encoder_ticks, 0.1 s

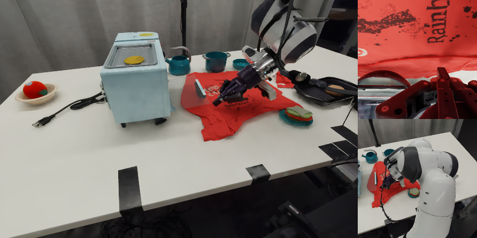R joints -39 41 31 -117 52 140 -136, 589 55 35, 18 74 -64, -97 23 0, 0. Camera 137 378 391, 73 -28 -62, -38 -93 -3
1603,2513,2404,718,2644,3643,501,0

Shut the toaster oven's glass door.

1602,2508,2404,713,2644,3641,502,0
